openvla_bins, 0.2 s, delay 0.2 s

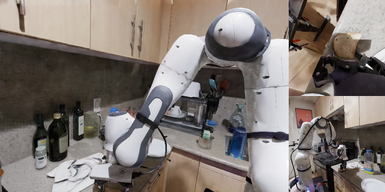R -125 399 569, -7 98 17, -100 -8 2, 88. Camera 502, 8 -98 -17

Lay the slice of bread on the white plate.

128 128 128 128 128 128 255
